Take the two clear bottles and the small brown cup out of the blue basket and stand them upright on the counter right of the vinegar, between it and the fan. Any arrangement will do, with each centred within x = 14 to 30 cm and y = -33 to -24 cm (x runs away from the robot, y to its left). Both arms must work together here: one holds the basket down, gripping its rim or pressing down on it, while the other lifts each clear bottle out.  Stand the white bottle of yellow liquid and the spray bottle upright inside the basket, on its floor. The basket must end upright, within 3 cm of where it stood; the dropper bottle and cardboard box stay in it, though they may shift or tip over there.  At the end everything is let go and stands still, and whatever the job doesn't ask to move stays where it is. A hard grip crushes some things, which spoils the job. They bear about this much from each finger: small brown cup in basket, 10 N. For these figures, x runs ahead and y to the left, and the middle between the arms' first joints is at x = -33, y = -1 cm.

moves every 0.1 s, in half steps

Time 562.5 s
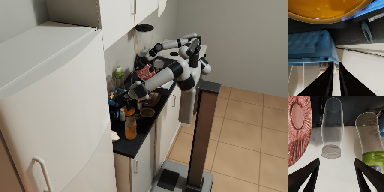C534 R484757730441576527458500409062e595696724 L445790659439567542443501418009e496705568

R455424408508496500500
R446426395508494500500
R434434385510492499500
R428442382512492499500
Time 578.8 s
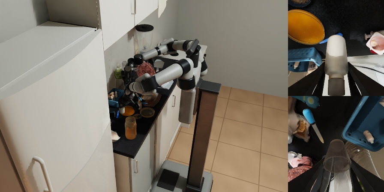C534 R471771697499598520400500494042e556699712 L459777632459587525447500415037e506684553

R575524590502490502500 L509428630
R569554599500488498500 L513448639502502502500
R547576596500490498500 L499474642
R535590588500494498500 L485490639502498500500
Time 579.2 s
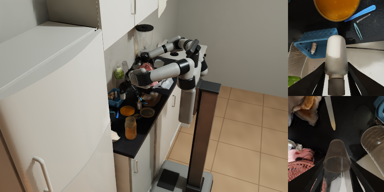C534 R481780715496598520401499485042e568698718 L458767659457586527447500415037e499685569

R517580559500494498500 L473514636
R508570536 L471532632500500498500
R495552514 L464544612
R494544498 L463546600
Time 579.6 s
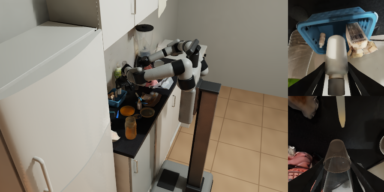C534 R483794723497598520401501483042e567704718 L449773681457587525448499414037e495696590

R498532494 L476544573
R500522498 L489542551
R498510500 L501554528
R498506498 L503566514
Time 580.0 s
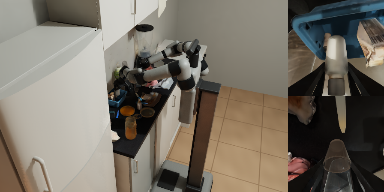C534 R483797722497598520402501483042e566707717 L446783689457587526447499415037e496704603

L506564508
L500554504
L504536506
L502520506
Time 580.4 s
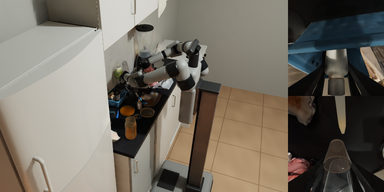C534 R483797722497598520402501483042e566707717 L446793689458587526447500415037e497710605

L500506508
L500502504
hold
hold
L502502504
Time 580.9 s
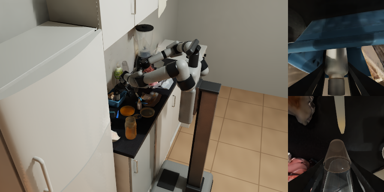C534 R483797722497598520402500482042e566707717 L446793690458587526447500415037e497710605

L502502504
L502502502
hold
hold
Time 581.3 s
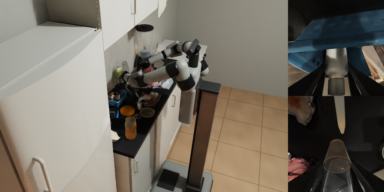C534 R483797722497598520402500482042e566707717 L445793690457587526448500415037e497710605

R500500500500500500507 L502502502500498500514
R500500500500500500507 L502502500500498500507
R500500500500500500512 L500500498500500500511
R500496502500500500508 L496496498500498500506
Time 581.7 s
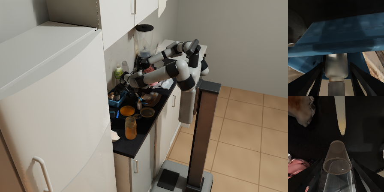C534 R483798722497598519402501482052e566707717 L446794690458587526448501415049e497710605

R500478498500500500505 L506478496500500500505
R500460496 L516462491
R503452490502498500500 L519444485
R505452488504496500500 L519436479
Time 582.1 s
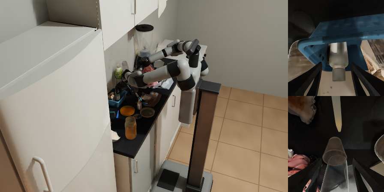C534 R482791720495598520402499481055e568704718 L450787688459587527448501415052e496706599

R516464457506482502500 L518444461
R524472431506470506500 L513452445
R527472410511452511495 L513454409498502500500
R523468407515442515495 L516446385498504500500
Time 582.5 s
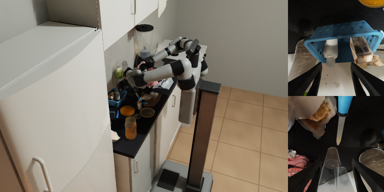C534 R487787704485596523411496455052e572698718 L456777676460587527445501416052e495696585

R523470409515438515493 L515438373498504502505
R519472411513436515500 L515438373500504500505
R521472413515436515495 L522440377500506500505
R521474411515436515500e520488501 L523444375498506500500
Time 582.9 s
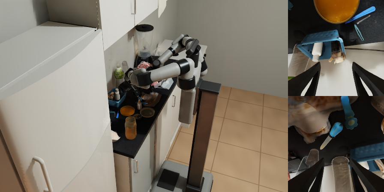C534 R492782685464591520441495419045e576693718 L461766652461588528442501419057e501683563

R523474403513434515495e514492499 L528456390
R527478400513436515500 L523464405500504500500
R531486406511448509500 L519474433
R520478417509460510500 L514482455
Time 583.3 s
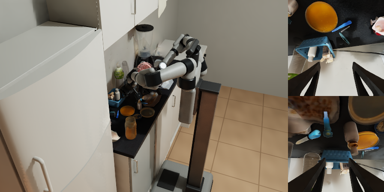C534 R497778666450586510478498403041e577692718 L465760634462588529441501419058e511675550

R511480437506472508500 L507490480
R512488455504482504500 L508496496
R507496482504494502500 L506498500
R504496494e494490494 L506498500
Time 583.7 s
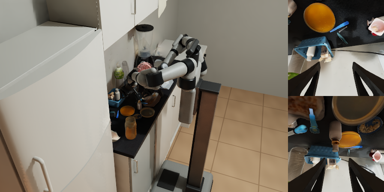C534 R498776657446584505489499401041e575692717 L465759633462588529441501419058e513674548

Re496488496 L506498502
R496496504 L504500502
R496498504
R498498506
R498500504
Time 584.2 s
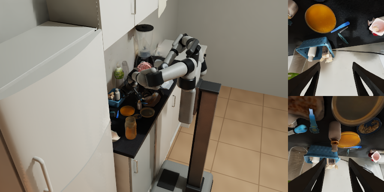C534 R498776657446584505490500401040e575691717 L466759633462588529440500420058e513674548

R498498504
hold
hold
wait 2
R494514502
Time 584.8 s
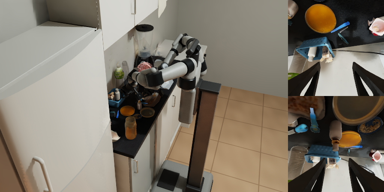C534 R498776657446584506489500401040e574691716 L466759633462588529440500420058e513674548

R488528503500500498500
R480542505
R478548499
R476550497
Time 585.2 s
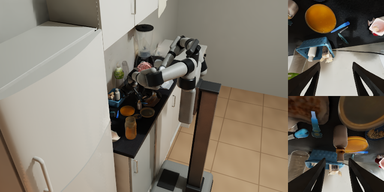C534 R495784660447585509488502401040e570696716 L466759633462588529440500420058e513674548

R472546491494496500500
R476538491494496500500
R482528493
R489516491498496500495
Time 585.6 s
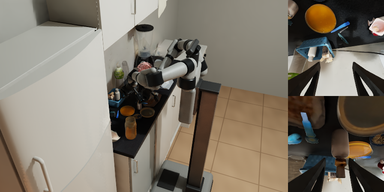C534 R490791660447585507488501401039e566701715 L466759633462588529440500420058e513674548

R493506490498498502495
R498500492498498502492
R500500494498498500492
R502500494498498500492
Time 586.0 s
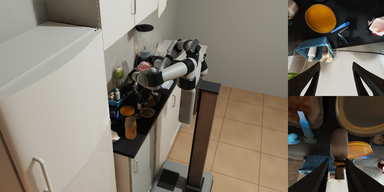C534 R490792660447584507488501401028e566702715 L466759633462588529440500420058e513674548

R502500494498498500492
R500500496498498500492
R500500496498498500492
R500500496500500500492
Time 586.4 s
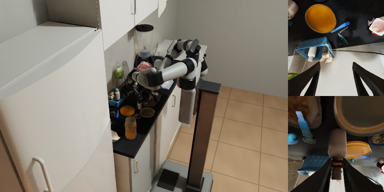C534 R490792660447584506489500401020e566702715 L466759633462588529440500420058e513674548

R500500498500500500495
R500500500500500500495
R500500500500500500506
R500482502
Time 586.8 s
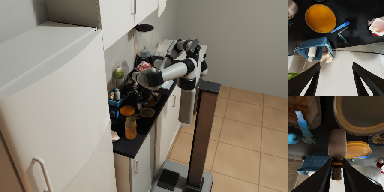C534 R490791659447584506489500401019e566701715 L466759633462588529440500420058e513674548

R500464502
R492440504
R479424511502498502500
R449412529502494502500
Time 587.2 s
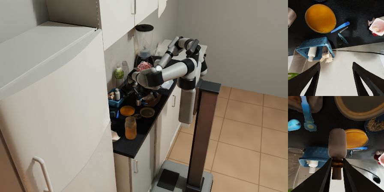C534 R487780660447585504491499400019e567695715 L466759633462588529440500420058e513674548

R430410540502492500500
R403424551502492502500
R394444550502490502500
R394478540500488500500e445522483
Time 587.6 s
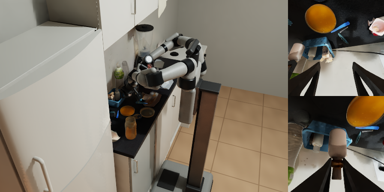C534 R468766671446584503496501400019e562691713 L466759633462588529440500420058e513674548

R398502533498488500500e437538479
R413536523498490498500
R435564513498492496500
R458566498498494498500
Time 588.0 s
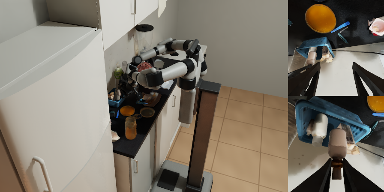C534 R450773678446584500501501400019e550699708 L466759633462588529440500420058e513674548

R476558495
R490560493
R496566494
R500560494
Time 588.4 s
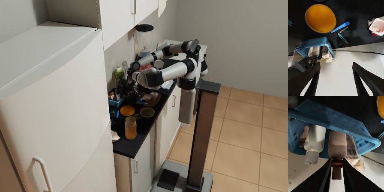C534 R448785678446584500502501400019e547706706 L466759633462588529440500420058e513674548

R502550494
R500532494
R500520496
R498506496
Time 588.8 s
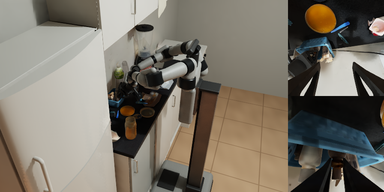C534 R448791677446584499502501400019e546710705 L466759633462588529440500420058e513674548

hold
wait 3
R500502498498498500490
R500504500
R500502500500500500514
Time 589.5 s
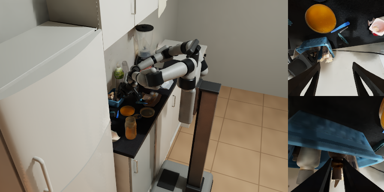C534 R448791677446584498503500400020e546710705 L466759633462588529440500420058e513674548

R500502502502500500508
R500500502502500500516
R502500502500500500510
R512486501500500500506
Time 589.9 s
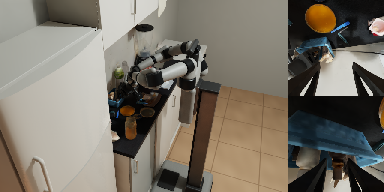C534 R448791676446584498504500400036e546709705 L466759633462588529440500420058e513674548

R520470501
R536448506502504500500
R541430516502508500500
R566418533502520502509
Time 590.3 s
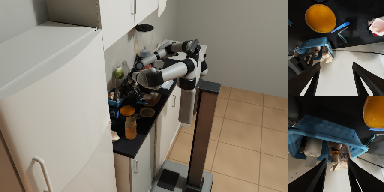C534 R456781676446584498500498400038e554702710 L466759633462588529440500420058e513674548

R588412545504532502509
R605414559504540500514
R604416567504544500510
R591428563504536502510
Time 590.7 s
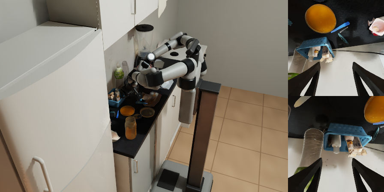C534 R476765685447584513475499403054e573688717 L466759633462588529440500420058e513674548

R581440556502528502505e596452507
R558460541502520500500e570470502
R540472530502512500500
R515482515
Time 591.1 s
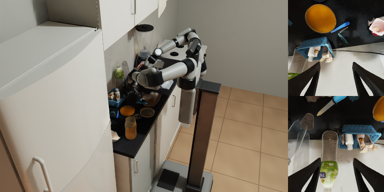C534 R487758691449584519464499407057e586682717 L466759633462588529440500420058e513674548

R506490506
hold
R500496498
R500496498
R500496498
hold
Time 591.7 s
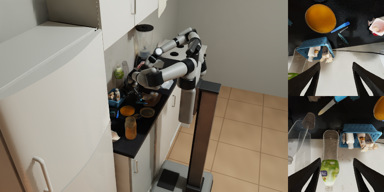C534 R487758691449584519464499407057e587681717 L466759633462588529440500420058e513674548

hold
hold
hold
hold
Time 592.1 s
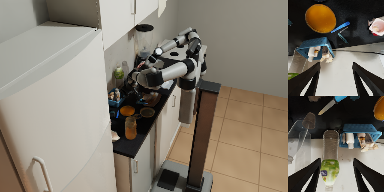C534 R487757691449584519464499407057e587681717 L466759633462588529440500420058e513674548

hold
hold
hold
hold
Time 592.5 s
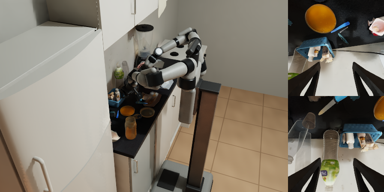C534 R487757691449584519464500407057e587681717 L466759633462588529440500420058e513674548

hold
hold
hold
hold
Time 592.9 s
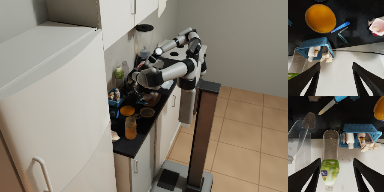C534 R487757691449584519464500407057e587681717 L466759633462588529440500420058e513674548

done
